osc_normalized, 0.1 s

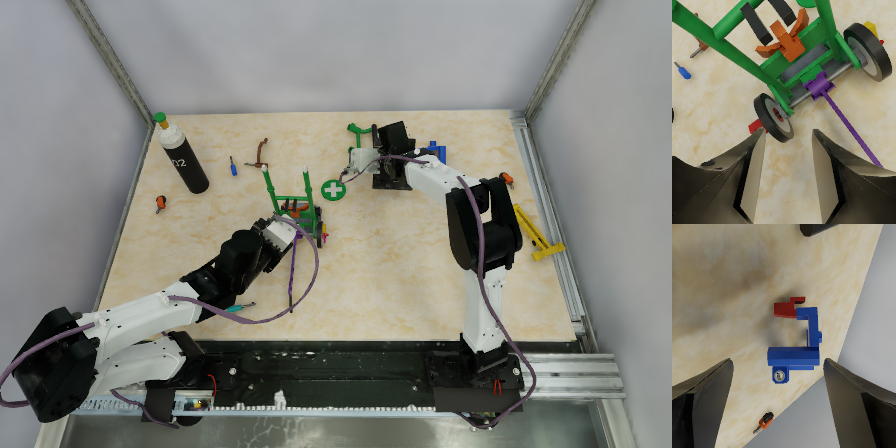R 512 -187 77, 64 3 -77, 77 -5 64, 75. L 279 135 112, 84 -33 -43, -50 -77 -40, 39. Camera -158 -46 946, 49 4 -87, 1 -100 -4

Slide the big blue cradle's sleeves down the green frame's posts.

[0.009, -0.014, -0.005, -0.019, -0.003, 0.005, -0.71, 0.000, 0.000, 0.000, 0.000, 0.000, 0.000, 0.11]
